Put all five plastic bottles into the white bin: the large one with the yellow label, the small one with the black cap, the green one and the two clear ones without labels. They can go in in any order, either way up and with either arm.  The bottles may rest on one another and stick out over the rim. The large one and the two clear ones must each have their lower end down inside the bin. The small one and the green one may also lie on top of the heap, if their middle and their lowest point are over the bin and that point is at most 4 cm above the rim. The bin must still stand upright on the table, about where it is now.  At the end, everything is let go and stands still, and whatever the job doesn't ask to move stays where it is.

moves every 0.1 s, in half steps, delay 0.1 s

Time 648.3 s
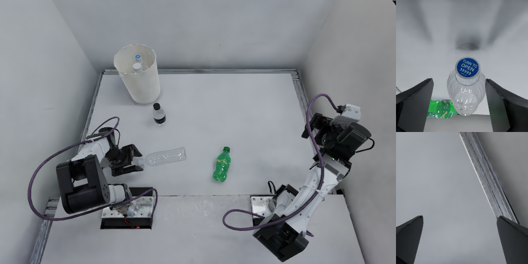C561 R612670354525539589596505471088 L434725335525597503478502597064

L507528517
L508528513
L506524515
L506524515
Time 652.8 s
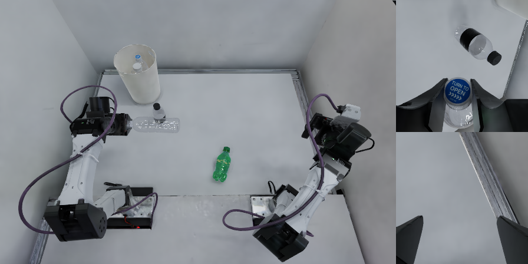C561 R612670354525539589596505471088 L429680361492583556505444583028

L465390566534504531490
L465388566537502529490
L464384568537500529490
L466384569538500530490
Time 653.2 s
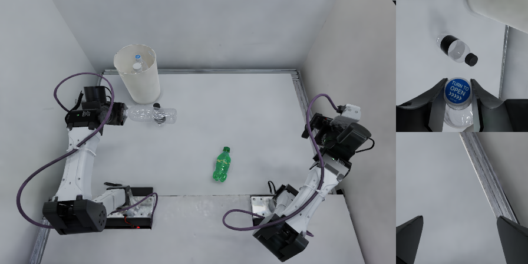C561 R612670354525539589596505471088 L426669369487576564512437577028

L466382569536498531490
L466380569536496531490
L466378569536494531490
L464376568538494532490
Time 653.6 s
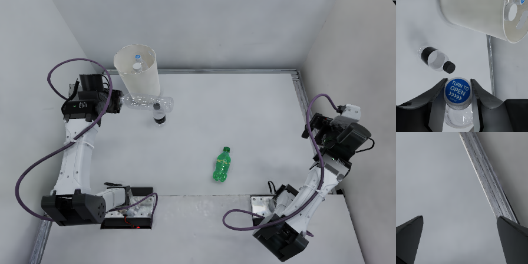C561 R612670354525539589596505471088 L424658377481568571518431570028

L462378567536492531490
L462376567535490533490
L462374569535488533490
L462376567533486534490
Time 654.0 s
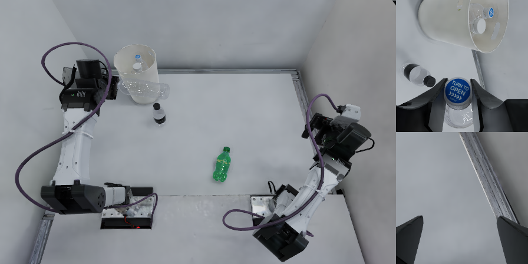C561 R612670354525539589596505471088 L421647386474558577525427564028

L460376567533484534490
L459376566532482536490
L459380566530478536490
L456382567530476537490
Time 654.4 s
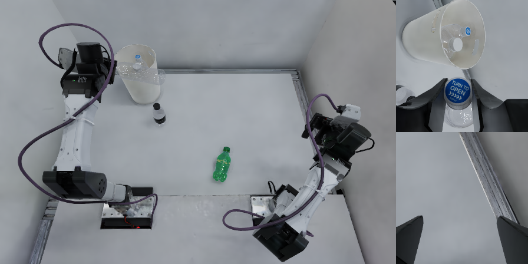C561 R612670354525539589596505471088 L419637396465549580532426559028

L455384569527474539490
L452388568527472539490
L450392567524468542490
L449398563524466542490
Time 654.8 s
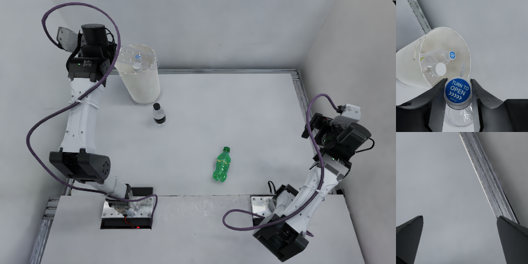C561 R612670354525539589596505471088 L416628408453538580538427557028

L457412540520472534490
L457420534518470534490
L459424526517470531490
L461418529519470532490
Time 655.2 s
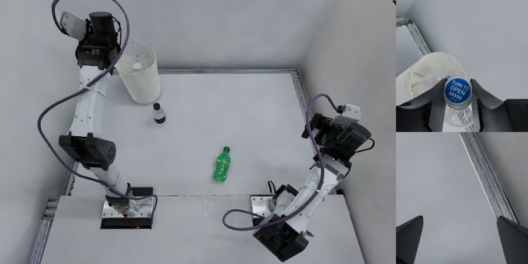C561 R612670354525539589596505471088 L412623417441528576544432559028

L467430523516474527490
L468440514513476525490
L468440508511476523490
L471438505511478523490
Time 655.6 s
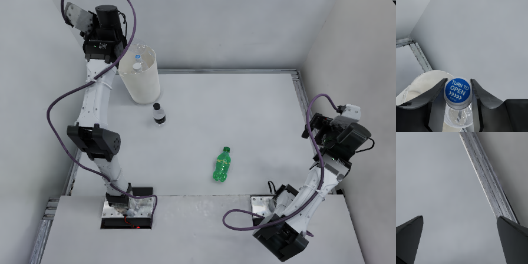C561 R612670354525539589596505471088 L410621423433521571547437562028

L473440504512478521490
L476446502510478520490
L480448497509482516490
L480448495504480525490
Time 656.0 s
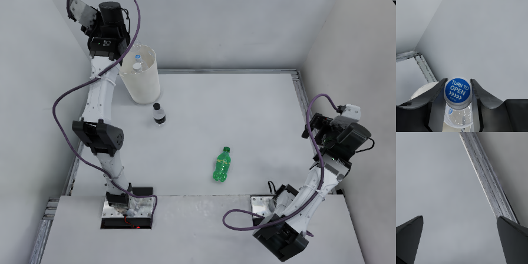C561 R612670354525539589596505471088 L408620426427515567548442566028

L481450494495480532490
L480450489488482540490
L483452488483484543490
L482454483489486532490
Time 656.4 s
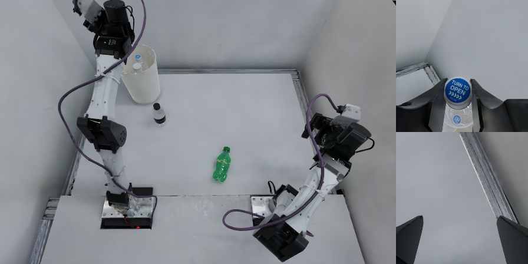C561 R612670354525539589596505471088 L408619428423510563553453571028

L483460482497488522490
L484470484501490511490
L487476487504490508490
L488472485507492504490
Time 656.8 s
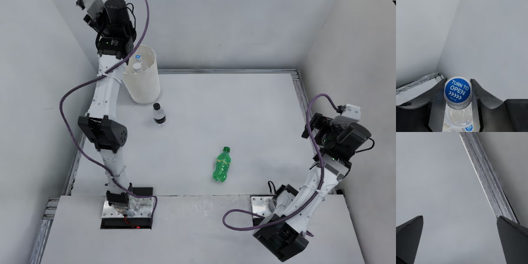C561 R612670354525539589596505471088 L407617428422505562556463574028

L488472485507492504490
L491476489508492503490
L493482489506494502490
L496486492
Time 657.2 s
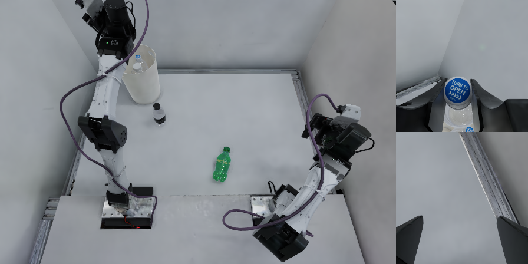C561 R612670354525539589596505471088 L406615427420503559554463575028

L497490495
L501494496
L501496496
L501496496
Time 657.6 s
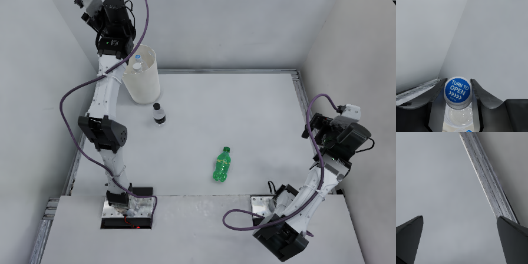C561 R612670354525539589596505471088 L405614427419502558553463576028

L501496496
L501496496
L501496496
L501496496
L501494496
L501492496
L501494498
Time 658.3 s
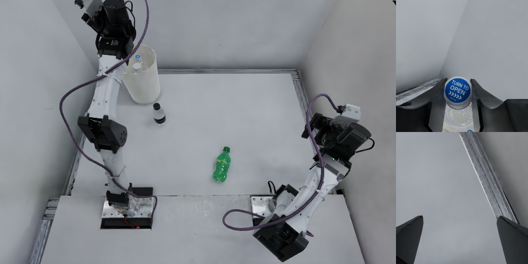C561 R612670354525539589596505471088 L405614426419502558553463576028

hold
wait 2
L501526511494500498490
L502552520488500498490
L503576528484500499490
